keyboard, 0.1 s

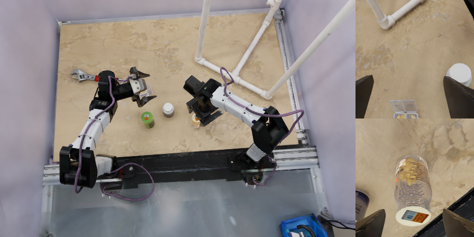R 78 1119 320, 2 100 -1, 58 -1 -81, 68. L -116 1026 426, 89 25 37, 33 21 -92, 86. Camera 1215, -1 96 27, 100 1 0

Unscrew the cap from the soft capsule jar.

L> r1
